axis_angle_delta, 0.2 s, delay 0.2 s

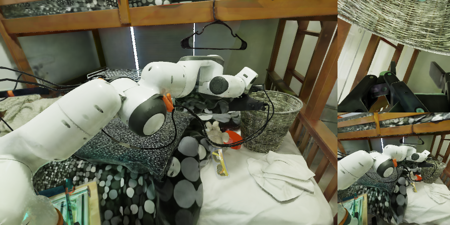R 949 190 337, 91 24 -33, -35 87 -35, 53. Camera 241 -357 669, 33 81 -48, 91 -41 -6

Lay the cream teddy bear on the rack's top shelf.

position: -6.0 -0.3 0.7; rotation: -0.55 0.64 0.54 12.4; gripper: 5.3
